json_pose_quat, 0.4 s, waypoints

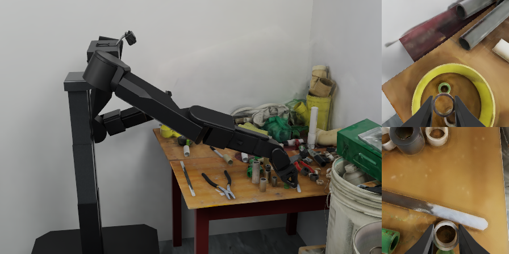R 679 -312 18, 51 3 -86, 4 -100 -1, 25. L 271 333 74, 41 58 -70, 82 -57 1, 22. Camera 84 -1758 797, 13 93 -34, 99 -14 0
{"right": {"position": [0.679, -0.312, 0.018], "rotation": [0.010, -0.964, -0.017, -0.267], "gripper": 0.025}, "left": {"position": [0.271, 0.333, 0.074], "rotation": [0.176, -0.818, -0.427, -0.343], "gripper": 0.022}}

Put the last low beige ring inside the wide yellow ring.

{"right": {"position": [0.686, -0.310, 0.031], "rotation": [0.012, -0.964, -0.010, -0.265], "gripper": 0.020}, "left": {"position": [0.272, 0.335, 0.061], "rotation": [0.162, -0.830, -0.431, -0.315], "gripper": 0.018}}
